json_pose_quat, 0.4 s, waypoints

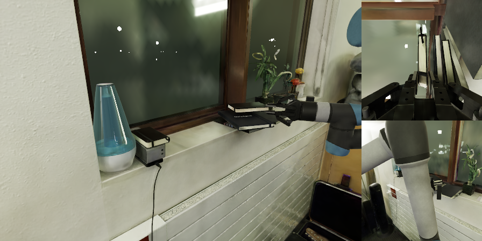R 648 -62 71, 89 46 0, 0 0 -100, 17. Camera 239 743 288, 74 -60 -30, -64 -77 -2
{"arm": {"position": [0.648, -0.062, 0.071], "rotation": [0.605, -0.606, 0.364, -0.367], "gripper": 0.017}}

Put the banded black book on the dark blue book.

{"arm": {"position": [0.649, -0.059, 0.068], "rotation": [0.606, -0.606, 0.365, -0.363], "gripper": 0.000}}
